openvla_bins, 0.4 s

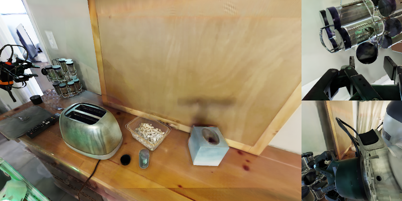R -686 -177 765, 35 -16 92, -48 82 32, 52. Camera 546, 5 -82 -57

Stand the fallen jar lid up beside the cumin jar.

133 125 142 128 128 128 151
